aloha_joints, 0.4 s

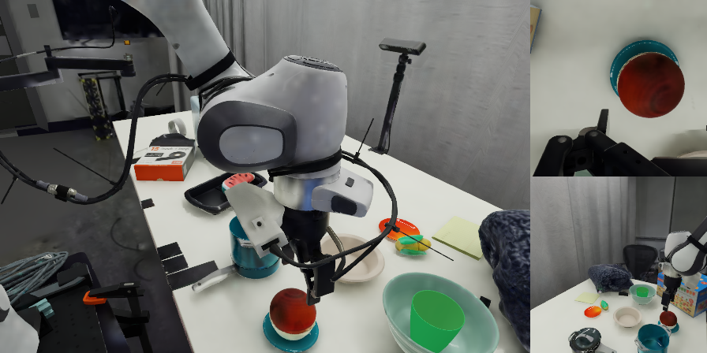R joints 7 10 -21 -143 8 153 -15, 458 -124 119, 0 0 -100, 10 100 0, 88. Camera 237 -435 519, 40 78 -47, 89 -45 0
[0.122, 0.169, -0.369, -2.488, 0.141, 2.662, -0.261, 1.00]

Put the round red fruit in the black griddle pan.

[0.129, 0.174, -0.374, -2.482, 0.146, 2.660, -0.265, 1.00]
